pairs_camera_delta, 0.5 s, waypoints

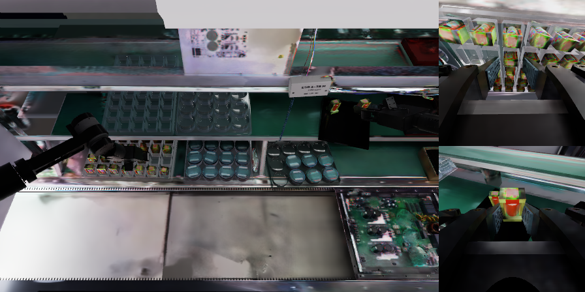R 495 -130 967, -26 -29 92, 94 -29 18, 31. L -311 46 1068, -2 13 99, -100 2 -3, 41. Camera 1016, 0 -53 -85

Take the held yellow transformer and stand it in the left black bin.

R: position x=-8 y=-11 z=+16 rotation rx=-0.5 ry=-0.2 rz=+0.0 grip=-3 | L: position x=+2 y=+0 z=+5 rotation rx=+0.0 ry=+0.3 rz=+0.3 grip=+2
